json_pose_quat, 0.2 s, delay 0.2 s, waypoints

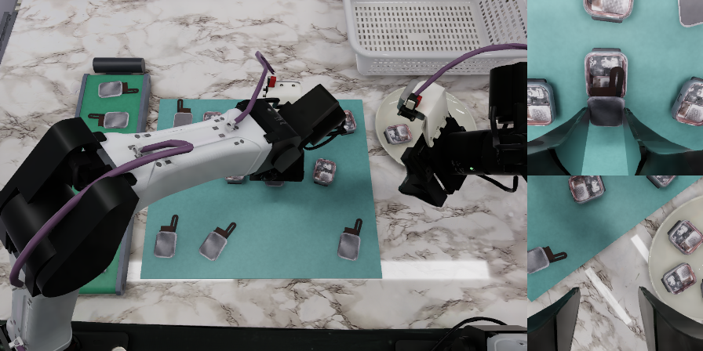R 278 -229 111, 34 53 -78, 83 -55 -2, 59. L 315 -17 28, 47 1 -88, 1 -100 0, 34. Camera 7 3 704, 40 0 -92, 2 -100 1
{"right": {"position": [0.278, -0.229, 0.111], "rotation": [0.165, -0.831, -0.444, -0.291], "gripper": 0.059}, "left": {"position": [0.315, -0.017, 0.028], "rotation": [0.002, -0.971, -0.006, -0.240], "gripper": 0.034}}

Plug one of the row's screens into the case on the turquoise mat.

{"right": {"rotation": [0.161, -0.832, -0.444, -0.292], "gripper": 0.060}, "left": {"position": [0.316, -0.018, 0.035], "rotation": [-0.003, -0.970, -0.008, -0.245], "gripper": 0.023}}
